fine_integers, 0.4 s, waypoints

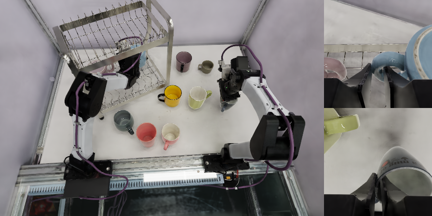R 270 -319 117, 37 5 -93, 11 -99 -1, 8. L 544 165 117, 89 41 -21, 41 -91 -2, 17. Camera -155 -4 857, 47 -3 -88, -6 -100 0
26971,-31867,11723,-30476,-1591,-5898,774,54398,16470,11688,-21974,-4593,-17732,1655

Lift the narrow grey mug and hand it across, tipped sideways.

26960,-31857,11638,-30473,-1592,-5871,0,54164,16591,9723,-22030,-4436,-17509,0
